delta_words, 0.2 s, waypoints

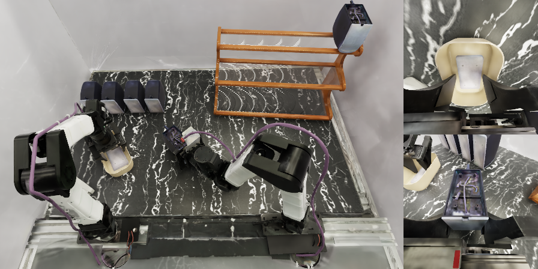R -93 794 413, -64 25 72, 75 0 67, 61. L -370 828 419, -14 97 19, 83 0 56, 69. Camera 849, -2 86 51, 100 2 0

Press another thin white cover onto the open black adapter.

R right 1 down 3 near 1 tipnear 1 tipright 1 close 22 L right 0 tipaway 0 close 29
